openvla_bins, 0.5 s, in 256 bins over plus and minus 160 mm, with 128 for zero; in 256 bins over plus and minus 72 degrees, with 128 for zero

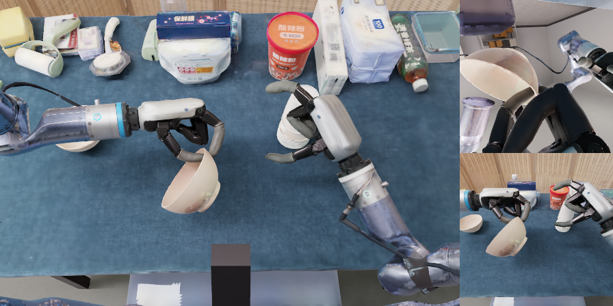R 72 -50 614, -100 1 1, -1 -99 -10, 98, tips -34 62 141, -32 155 135, -35 79 81, -47 80 67, -56 85 47. L -31 7 595, 60 73 -32, 79 -59 14, 3, tips 18 100 108, 41 114 130, 33 87 75, 49 84 63, 61 85 46. Camera 701, -1 -49 -87

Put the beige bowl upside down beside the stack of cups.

128 128 128 128 128 128 255 128 128 128 128 128 128 128 128 128 128 128 128 128 128 128 141 77 147 94 136 86 0 128 128 128 128 128 128 128 128 128 128 128 128 128 128 128
